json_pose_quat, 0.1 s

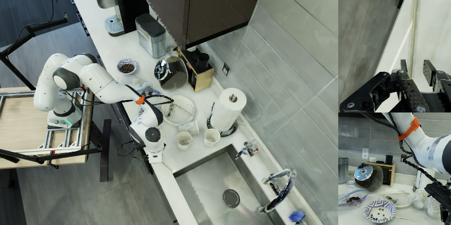R 573 -341 49, 0 0 -100, 71 70 0, 31. Camera 625 -707 1307, 2 46 -89, 100 -6 0
{"arm": {"position": [0.573, -0.341, 0.049], "rotation": [0.001, -0.386, -0.922, 0.000], "gripper": 0.031}}

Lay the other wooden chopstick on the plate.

{"arm": {"position": [0.580, -0.345, 0.030], "rotation": [-0.001, -0.384, -0.923, 0.000], "gripper": 0.030}}
